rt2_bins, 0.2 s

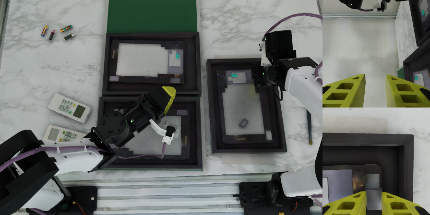R 351 -305 46, 37 -11 -92, -2 -99 11, 15. L 259 -18 164, 63 -78 -3, -1 2 -100, 20. Camera -1 -2 856, 30 2 -95, -2 -100 -3

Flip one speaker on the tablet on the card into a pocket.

0 128 128 128 128 128 128 230 128 128 128 128 128 128 199
